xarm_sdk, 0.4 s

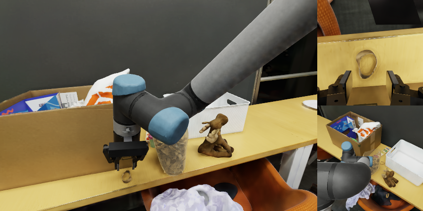R 661 323 68, 25 4 -97, 34 93 13, 41. Camera 248 447 420, 79 -50 -34, -55 -84 -4
arm.set_servo_cartesian([660.7, 322.6, 67.9, 172.4, 12.9, 158.2])
arm.set_gripper_position(405)

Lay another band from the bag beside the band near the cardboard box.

arm.set_servo_cartesian([662.7, 297.2, 166.7, 172.6, 11.3, 153.6])
arm.set_gripper_position(274)
